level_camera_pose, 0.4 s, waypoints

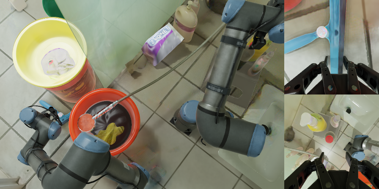R 459 909 535, 0 100 0, -11 0 -99, 66. L -526 1409 258, 1 100 0, 58 -1 -81, 48. Camera 1427, 0 95 31, 100 0 0
R615727384500600500489500401066 L369852315501600500558499419048

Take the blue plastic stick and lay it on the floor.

L355817299500600499554499416007
